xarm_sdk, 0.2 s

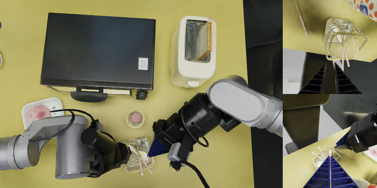R 225 -48 222, -60 58 -55, 56 80 23, 5. L 188 37 146, -23 -30 -92, 46 -87 17, 22. Camera 300 3 872, 15 -4 -99, 0 -100 4
right.set_servo_cartesian([224.8, -48.1, 222.2, 157.7, -53.5, 163.1])
right.set_gripper_position(37)
left.set_servo_cartesian([188.2, 36.7, 146.2, 169.5, 20.0, 24.3])
left.set_gripper_position(178)

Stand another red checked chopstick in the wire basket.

right.set_servo_cartesian([220.2, -42.2, 227.0, 156.7, -56.5, 162.5])
right.set_gripper_position(0)
left.set_servo_cartesian([185.4, 45.3, 140.5, 169.8, 19.3, 24.3])
left.set_gripper_position(183)
